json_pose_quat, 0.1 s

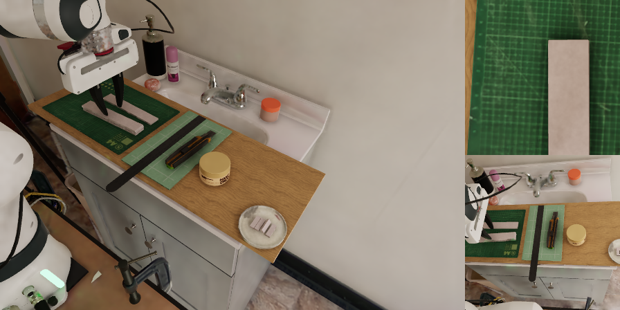R 370 168 56, -1 0 -100, 100 3 -1, 42. Camera -36 -420 533, 63 34 -70, 53 -85 7
{"arm": {"position": [0.370, 0.168, 0.056], "rotation": [0.004, -0.698, -0.716, 0.003], "gripper": 0.042}}

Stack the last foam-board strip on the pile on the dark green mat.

{"arm": {"position": [0.406, 0.163, 0.066], "rotation": [-0.001, -0.712, -0.702, 0.000]}}
